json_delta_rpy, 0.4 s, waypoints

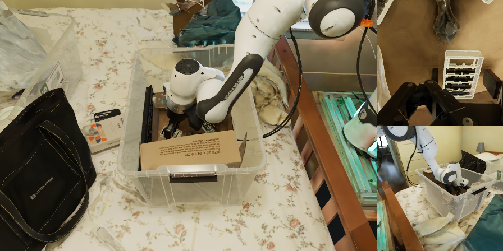R 683 -54 15, 17 -7 -98, 34 94 0, 63. Camera 601 669 908, 2 -65 -76, -100 -3 0

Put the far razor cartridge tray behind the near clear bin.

{"arm": {"position": {"x": 4.2, "y": -0.9, "z": -0.4}, "rotation": {"roll": 0.1, "pitch": -1.0, "yaw": 0.4}, "grip": 0.73}}
